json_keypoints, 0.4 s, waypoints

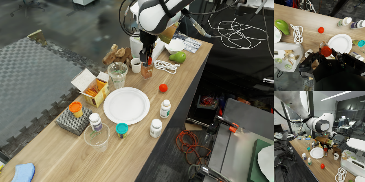R 594 -153 182, -1 0 -100, -18 98 1, 44. Camera 295 430 723, 34 -56 -75, -86 -52 0
{"arm": {"points": [594.9, -153.3, 302.5, 599.7, -184.3, 182.3, 588.5, -121.3, 182.6]}}

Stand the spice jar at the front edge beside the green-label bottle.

{"arm": {"points": [454.0, -117.0, 279.2, 460.0, -126.5, 159.2, 446.2, -107.4, 159.3]}}
